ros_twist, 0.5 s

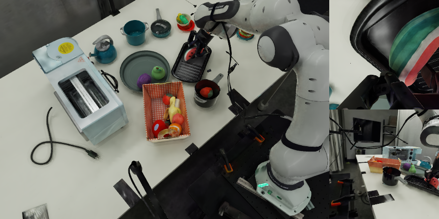R 661 -165 47, 22 38 -90, -97 20 -16, 44. Camera 113 469 1059, 35 -29 -89, -65 -76 -1

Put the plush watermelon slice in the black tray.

twist: {linear: {x: 0.000, y: 0.001, z: 0.001}, angular: {x: 0.00, y: 0.00, z: 0.00}}
gripper: {position: 0.005}
